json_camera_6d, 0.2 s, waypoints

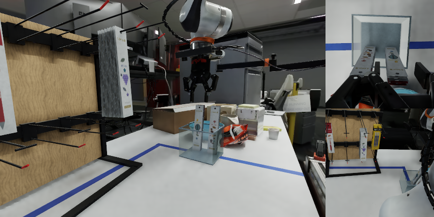R 143 -34 648, -5 100 -3, -82 -2 58, 53. Camera 267, -2 -99 -13
{"arm": {"position": [0.143, -0.034, 0.648], "rotation": [-0.573, -0.059, -0.817, -0.818, -0.025, 0.575], "gripper": 0.053}}

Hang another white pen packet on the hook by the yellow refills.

{"arm": {"position": [0.139, -0.033, 0.650], "rotation": [-0.590, -0.062, -0.805, -0.803, -0.058, 0.593], "gripper": 0.053}}
